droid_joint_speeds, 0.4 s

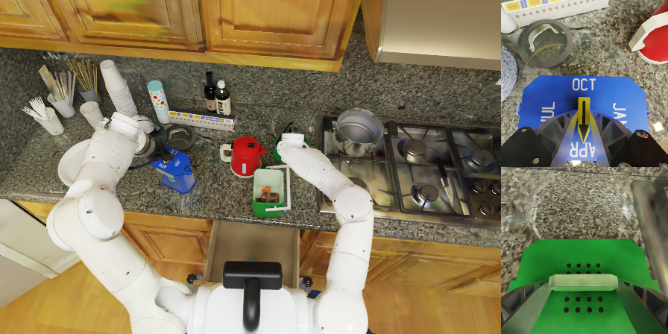R joints 4 -70 -21 -55 135 29 -45, 723 -166 37, 62 -12 -78, -9 -99 8, 64. L joints -62 -63 92 -79 -120 37 -37, 547 322 185, 39 -18 -90, -42 -91 0, 12. Camera -104 6 1113, 55 1 -83, 3 -100 1

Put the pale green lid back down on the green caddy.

[0.00, 0.00, 0.00, 0.00, 0.00, 0.00, 0.00, 0.71, 0.04, 0.00, -0.03, -0.03, -0.05, -0.03, 0.08, 1.00]
